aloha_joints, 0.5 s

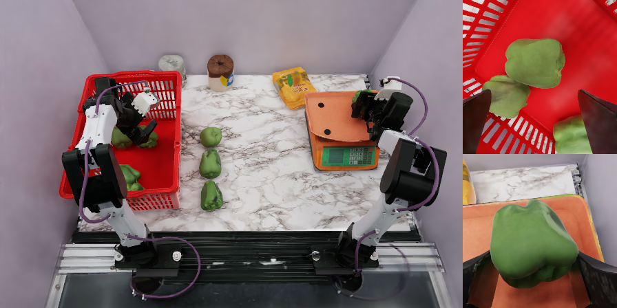R joints -21 104 59 26 -16 -5, 498 -440 147, 95 -6 -31, -6 -100 -1, 75. L joints 14 103 82 -45 22 58, 408 371 132, 46 -26 -85, -72 -67 -18, 102. Camera -159 45 959, 49 0 -87, 0 -100 0
[0.243, 1.791, 1.439, -0.788, 0.384, 1.011, 0.98, -0.360, 1.812, 1.037, 0.452, -0.283, -0.086, 0.72]

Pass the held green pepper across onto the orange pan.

[0.253, 1.797, 1.411, -0.785, 0.392, 1.002, 0.98, -0.362, 1.866, 0.998, 0.583, -0.287, -0.078, 0.35]
